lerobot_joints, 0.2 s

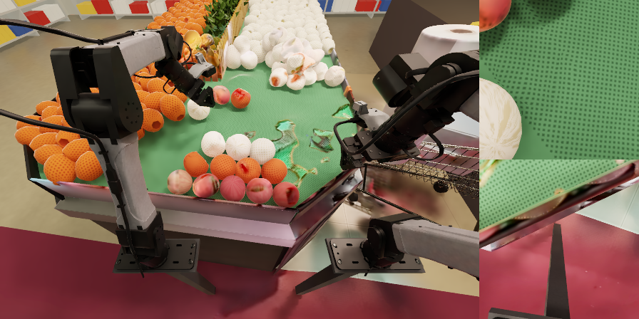R joints 10 58 59 -80 0 -1, 169 -242 135, 19 4 -98, 19 -98 -1, 94. L joints -4 116 106 -56 21 38, 475 184 122, 34 -39 -86, -73 -68 2, 92. Camera -121 36 511, 63 4 -78, 1 -100 -4
{"right_j1.pos": 10.5, "right_j2.pos": 58.1, "right_j3.pos": 59.2, "right_j4.pos": -79.6, "right_j5.pos": 0.0, "right_j6.pos": -0.9, "right_grip.pos": 100, "left_j1.pos": -3.9, "left_j2.pos": 116.1, "left_j3.pos": 105.6, "left_j4.pos": -56.0, "left_j5.pos": 21.5, "left_j6.pos": 38.2, "left_grip.pos": 98}

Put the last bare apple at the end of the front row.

{"right_j1.pos": 10.5, "right_j2.pos": 58.1, "right_j3.pos": 59.2, "right_j4.pos": -79.6, "right_j5.pos": 0.0, "right_j6.pos": -0.9, "right_grip.pos": 100, "left_j1.pos": -5.1, "left_j2.pos": 127.3, "left_j3.pos": 120.1, "left_j4.pos": -47.0, "left_j5.pos": 19.0, "left_j6.pos": 41.3, "left_grip.pos": 99}
